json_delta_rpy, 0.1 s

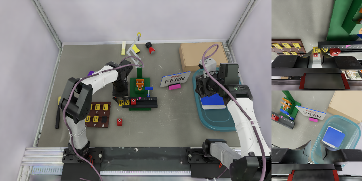R 272 -265 200, 64 31 -70, 44 -90 0, 39. L 278 123 52, 0 -1 -100, -1 -100 1, 25. Camera -167 8 959, 49 4 -87, 1 -100 -4

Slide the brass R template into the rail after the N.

{"right": {"grip": 0.44}, "left": {"position": {"x": -0.1, "y": -1.8, "z": 0.0}, "rotation": {"roll": -0.2, "pitch": -0.1, "yaw": 0.1}, "grip": 0.17}}
